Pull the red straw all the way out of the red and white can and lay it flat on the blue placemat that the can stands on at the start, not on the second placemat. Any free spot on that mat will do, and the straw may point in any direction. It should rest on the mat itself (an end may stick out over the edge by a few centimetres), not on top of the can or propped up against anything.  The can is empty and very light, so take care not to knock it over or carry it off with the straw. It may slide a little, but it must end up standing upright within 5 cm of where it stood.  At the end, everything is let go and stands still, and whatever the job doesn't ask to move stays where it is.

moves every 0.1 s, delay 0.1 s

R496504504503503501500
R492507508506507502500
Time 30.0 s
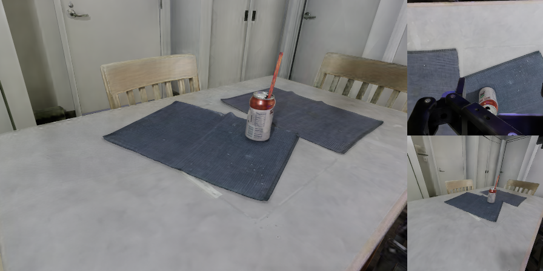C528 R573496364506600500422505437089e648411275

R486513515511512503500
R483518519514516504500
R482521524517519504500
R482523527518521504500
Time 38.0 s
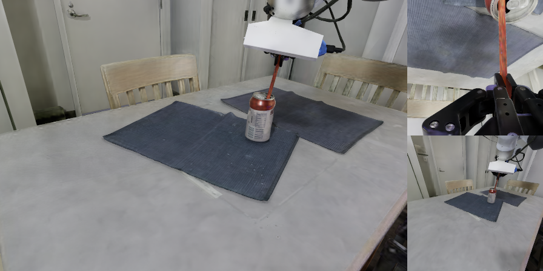C528 R549530413520573565408492537008e616410322

R514426512506499497493
R515433511505499497493
R515440510505499497493
R511460505504499497493
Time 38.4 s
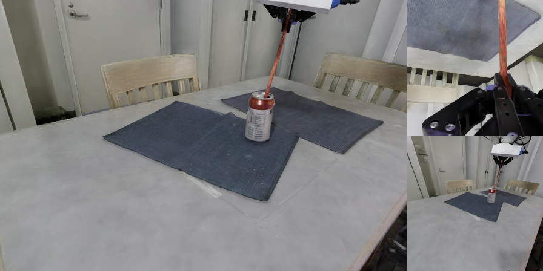C528 R551511417520572567408491537008e613407303

R507477500503499497493
R504491497501499497493
R503498497
R502499498
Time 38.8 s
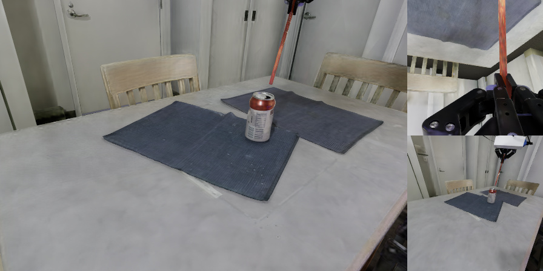C528 R553503418521570569407491537008e612407295

R502498499
R501498499
R501498499
R501498499
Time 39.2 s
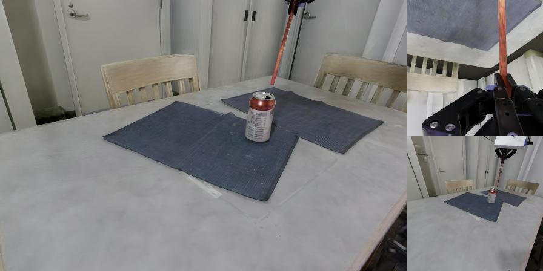C528 R553503418521570568407492536008e612407295

hold
hold
hold
hold
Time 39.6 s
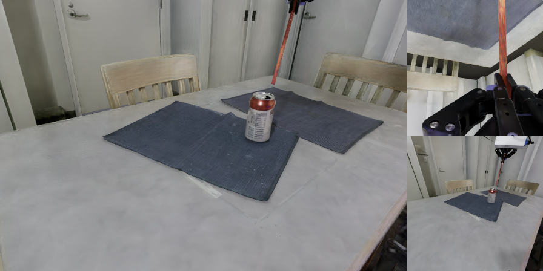C528 R554503418521570569407493536008e612407294

hold
R490500501497502502493
R480500502494504505493
R466502504489506508493
R454506507485507511493
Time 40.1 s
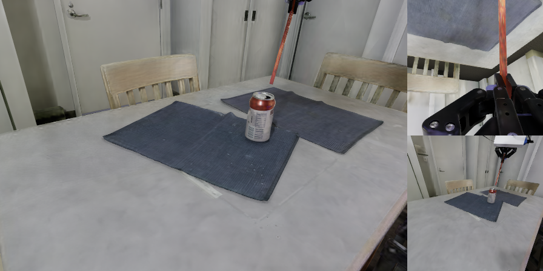C528 R552502417521571567408492538008e612407296

R459509509486505510493
R457518512484506511493
R457525513483507512493
R460525511484507511493
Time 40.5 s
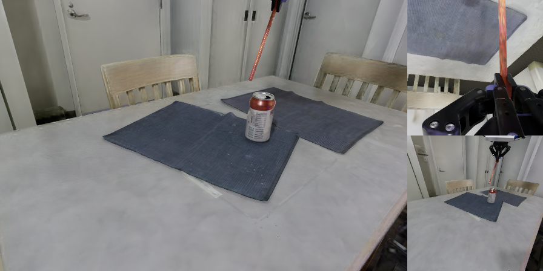C528 R542503417518579558411489544008e613407307

R457530511483509513493
R456533511482510514493
R461531510484510512493
R462535511483510513493
